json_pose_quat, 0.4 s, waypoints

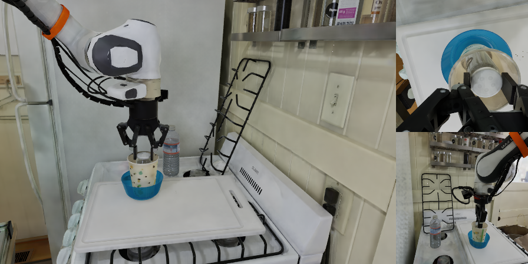R 449 125 183, -1 1 -100, 90 -43 -2, 41. Camera 260 -548 490, 44 84 -32, 89 -45 5
{"arm": {"position": [0.449, 0.125, 0.183], "rotation": [0.009, -0.845, -0.535, 0.002], "gripper": 0.041}}

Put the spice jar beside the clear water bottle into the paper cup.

{"arm": {"position": [0.447, 0.122, 0.182], "rotation": [-0.002, -0.845, -0.535, 0.003], "gripper": 0.039}}
